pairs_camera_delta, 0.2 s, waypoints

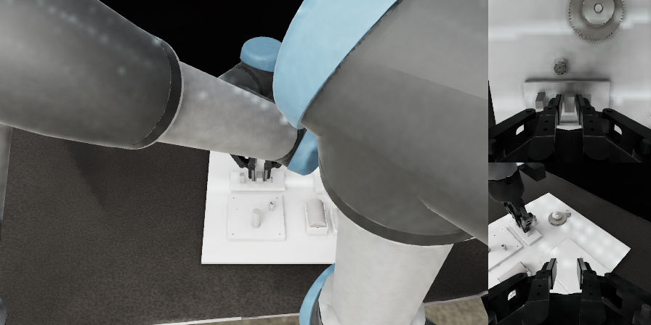R 268 -44 796, -52 11 85, 70 -52 49, 26. L 32 21 925, 0 69 72, 100 0 0, 19. Camera 717, 0 -70 -72

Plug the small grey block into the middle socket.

R: position x=+0 y=+0 z=+0 rotation rx=+0.1 ry=+0.0 rz=+0.1 grip=-1 | L: position x=+0 y=+1 z=-1 rotation rx=+0.0 ry=+0.3 rz=-0.3 grip=+8
